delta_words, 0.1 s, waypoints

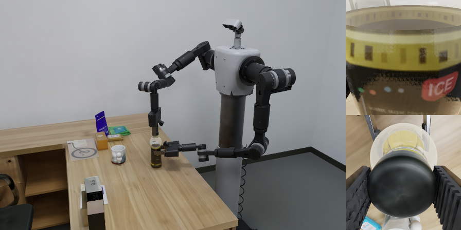R -108 745 1732, 0 100 0, -21 0 -98, 40. L -101 869 1732, -99 13 7, 7 0 100, 67. Camera 983, 0 34 94, 100 0 0

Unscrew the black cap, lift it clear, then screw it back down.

R down 1 cw 5 close 40 L right 1 away 1 tipaway 0 close 41
